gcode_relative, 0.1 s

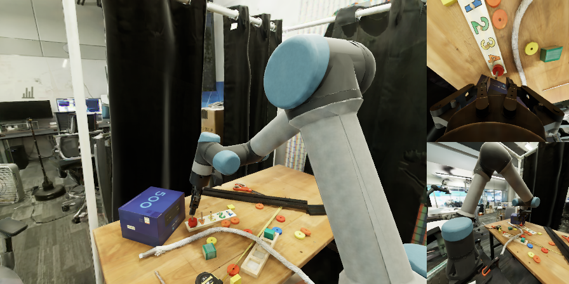R 644 38 89, 16 20 -97, -78 63 0, 41. Camera 54 478 541, 70 -67 -25, -69 -72 -2

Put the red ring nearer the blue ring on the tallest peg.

G91 G1 X-0.9 Y-2.3 Z-0.1
